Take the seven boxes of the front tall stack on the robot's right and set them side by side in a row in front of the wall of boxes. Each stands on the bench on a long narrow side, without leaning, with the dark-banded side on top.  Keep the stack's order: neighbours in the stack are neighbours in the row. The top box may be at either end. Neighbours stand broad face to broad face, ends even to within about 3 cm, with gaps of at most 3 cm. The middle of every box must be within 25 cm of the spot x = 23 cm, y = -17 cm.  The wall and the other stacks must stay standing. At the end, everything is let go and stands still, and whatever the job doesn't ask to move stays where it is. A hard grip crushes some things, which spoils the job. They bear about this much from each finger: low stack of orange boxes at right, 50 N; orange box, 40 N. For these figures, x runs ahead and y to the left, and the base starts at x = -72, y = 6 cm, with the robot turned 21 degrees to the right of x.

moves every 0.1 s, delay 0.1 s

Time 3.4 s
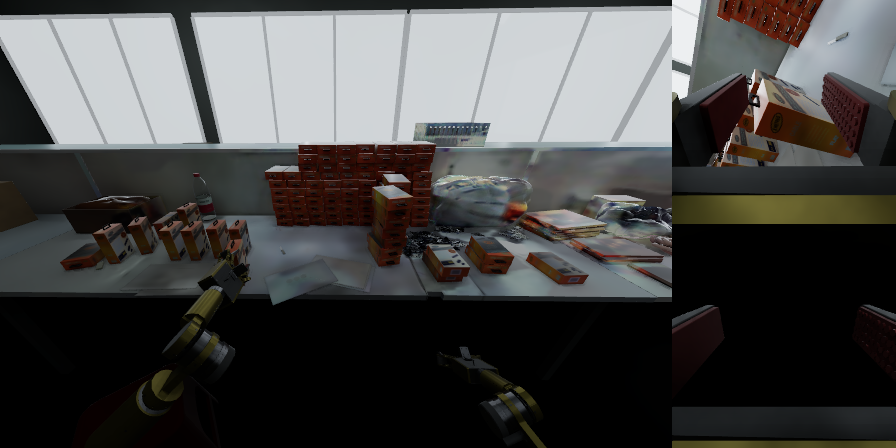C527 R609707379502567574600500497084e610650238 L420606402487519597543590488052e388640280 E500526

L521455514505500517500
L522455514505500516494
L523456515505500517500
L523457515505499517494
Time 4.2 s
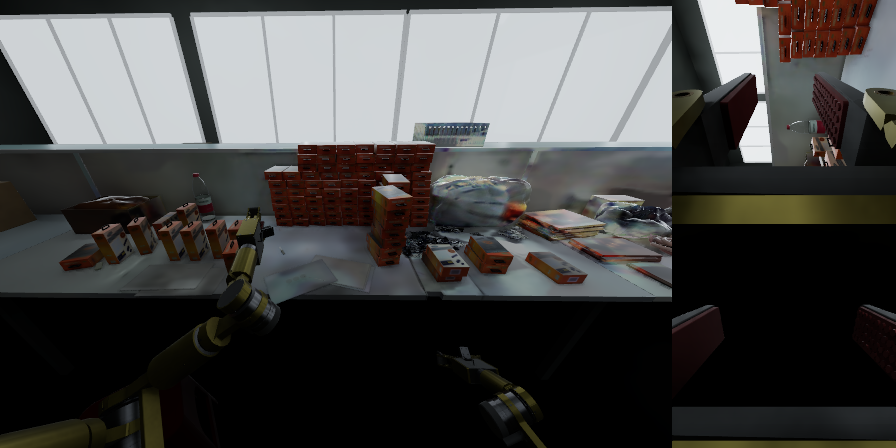C527 R609707379502567574600500497084e610650238 L437573412482499598500600501040e401623303 E500526

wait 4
B501495497
B501490494
B502485491
B503482492
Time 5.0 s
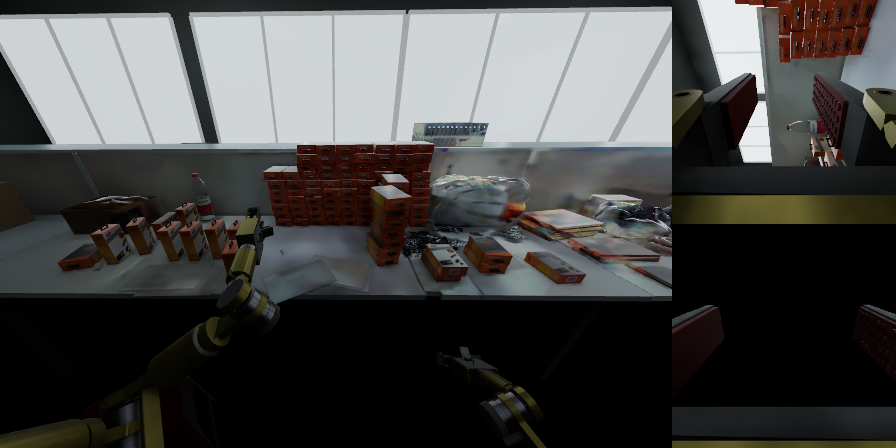C526 R612706378502567574600500497084e614648236 L439572409481500598500600500040e404622300 E500526

B504481490
B504481489
B504481489
B504481489
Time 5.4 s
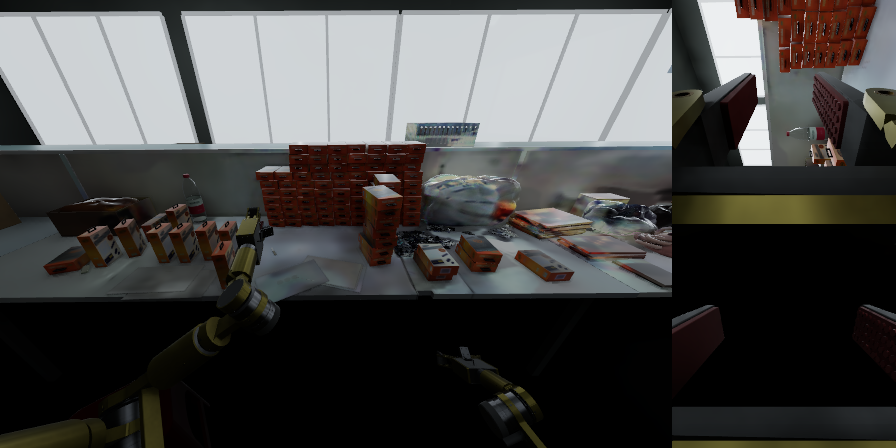C527 R607703376503567574600500497084e607645234 L434569409482500598500600500040e398619300 E500526

B504481489
B504481488
B504481488
B504481489
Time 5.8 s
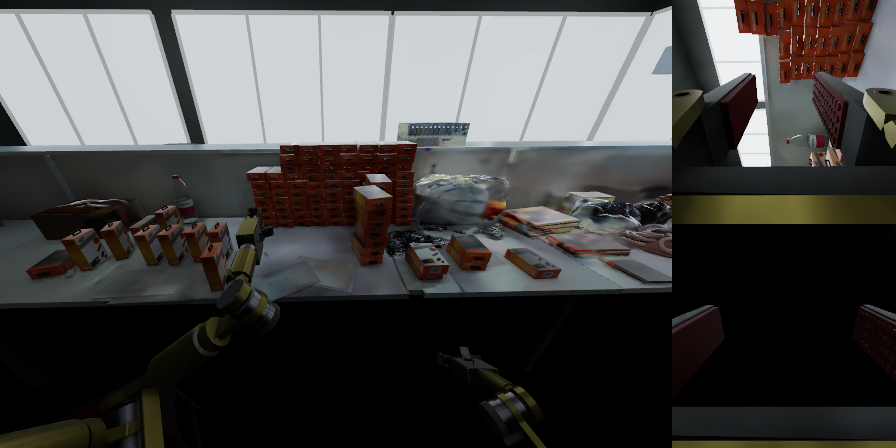C526 R610703378503567574600500496084e610645236 L438569412482500598500600500040e401619303 E500526

B504481489
B504481489
B504481489
B504481488
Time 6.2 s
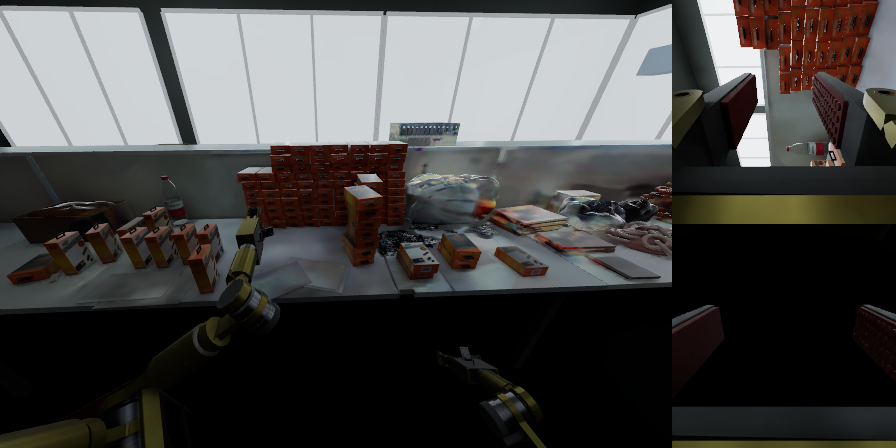C526 R608708380502567574600500497084e610651239 L435574412481500598500600500040e400624302 E500526

B505481488
B505481488
B505481489
B504481489
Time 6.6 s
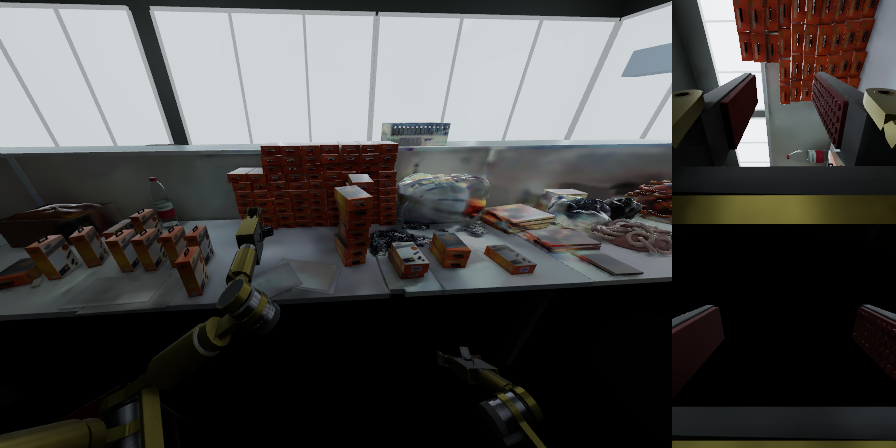C527 R614706380502567574600500498084e616649238 L441572411480500598500600500040e406622301 E500526

B504481489
B504481489
B504481489
B504481489
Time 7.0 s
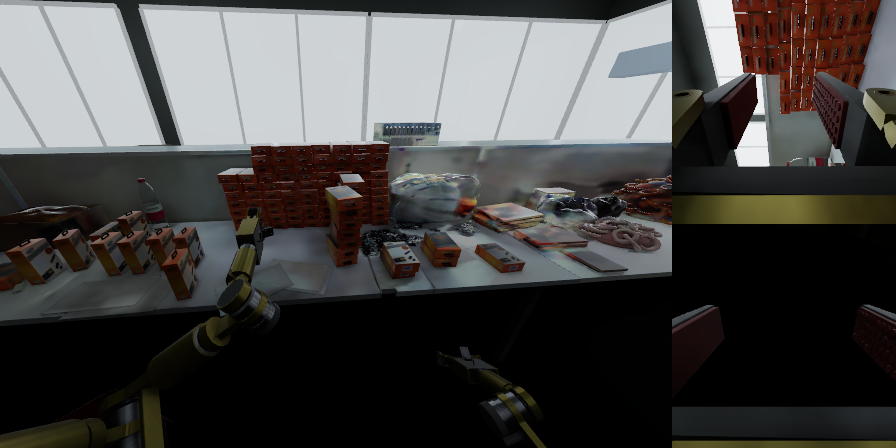C527 R607711375502567574600500498084e610653233 L434577406480500598500600500040e400627296 E500526

B504481488
B504481488
B504481489
B504481489
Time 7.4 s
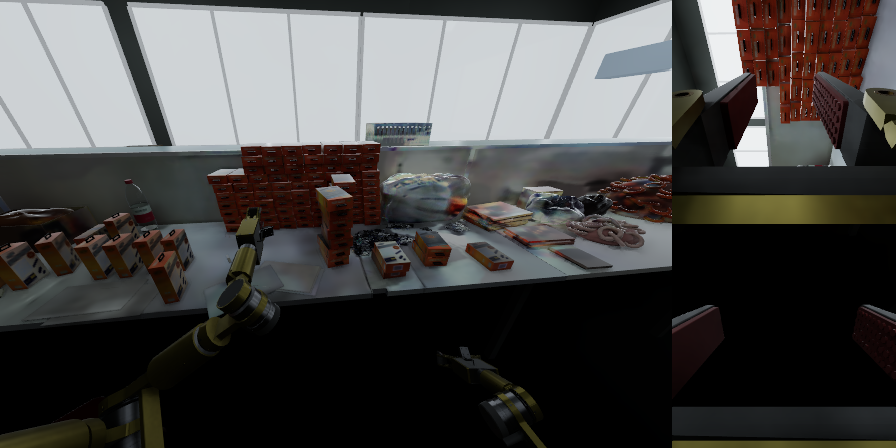C526 R607707380502567574600500497084e609649238 L435573411481500598500600500040e400623302 E500526

B504481489
B505482488
B505482488
B505482489
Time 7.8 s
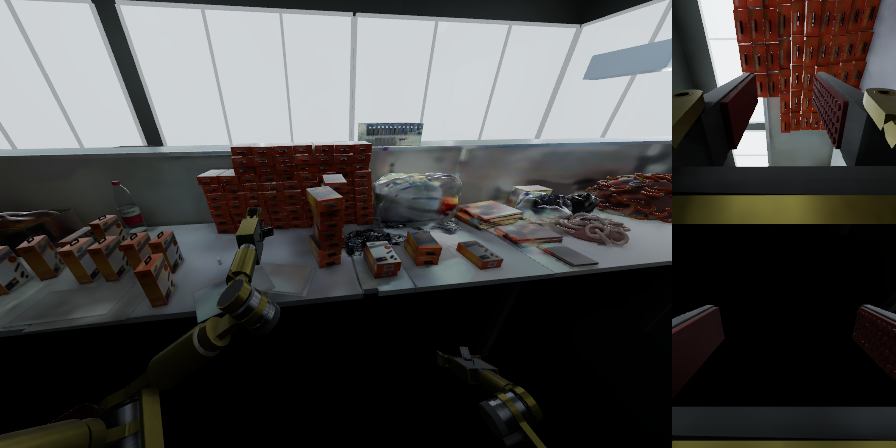C526 R609708378503567574600500496084e609650236 L437574413482500598500600500040e400624304 E500526

B504481489
B504481489
B504481489
B504481488
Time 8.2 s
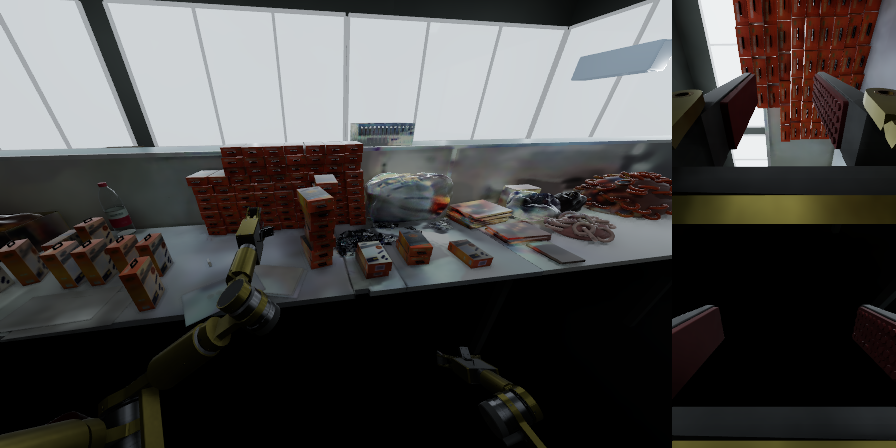C528 R610710378502567574600500497084e612652236 L438576410481500598500600500040e403626300 E500526

B504481488
B504481489
B504481489
B503481489
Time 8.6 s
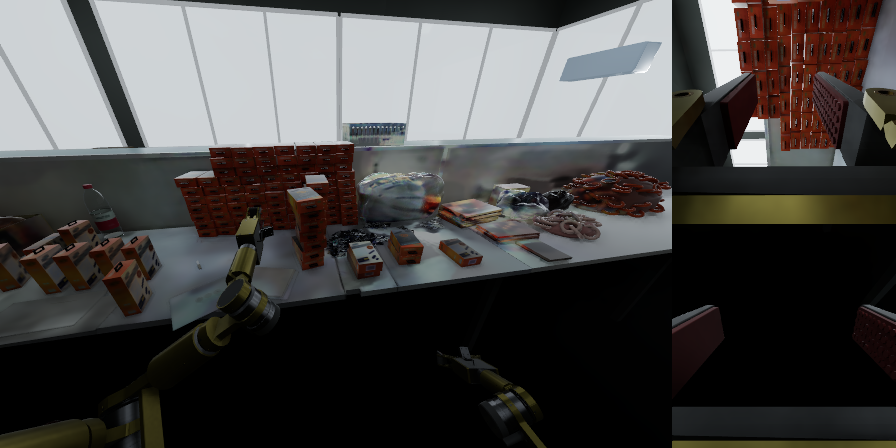C527 R606708377502567574600500497084e607651235 L434574410481500598500600500040e398624300 E500526

B503481489
B503481488
B503481488
B503481489
